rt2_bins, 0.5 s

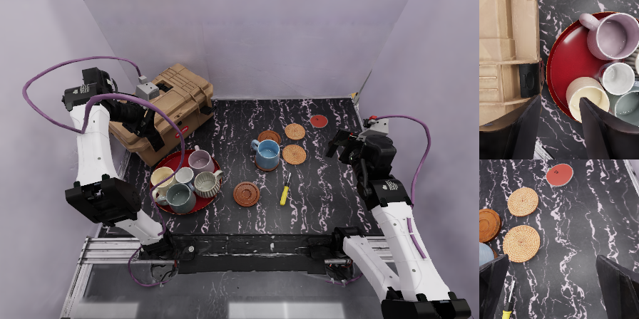R 285 -313 242, 92 -14 -36, -20 -97 -15, 91. L 348 344 277, 48 -38 -79, -64 -77 -2, 39. Camera -125 23 852, 51 2 -86, 0 -100 -3

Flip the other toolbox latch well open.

0 128 128 128 128 128 128 1 147 153 122 129 124 134 149
